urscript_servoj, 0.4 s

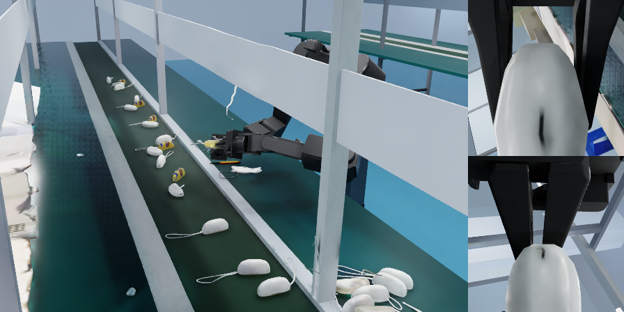R joints -24 10 31 -69 55 -24 -49, 479 8 208, 30 86 41, -21 -36 91, 29. L joints 40 -36 -56 98 -61 -13 12, 494 37 219, 55 -80 -21, 19 37 -91, 3. Camera 1038 1681 808, -33 -88 -34, -94 35 0
servoj([-0.4109, 0.1689, 0.5455, -1.2058, 0.9572, -0.4219, -0.8607]) # right
rq_move(180) # right
servoj([0.6994, -0.6227, -0.9842, 1.7177, -1.0727, -0.2340, 0.2057]) # left
rq_move(248) # left

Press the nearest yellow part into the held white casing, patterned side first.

servoj([-0.4141, 0.1714, 0.5462, -1.2073, 0.9548, -0.4194, -0.8670]) # right
rq_move(213) # right
servoj([0.6876, -0.6095, -0.9903, 1.7295, -1.0669, -0.2274, 0.2171]) # left
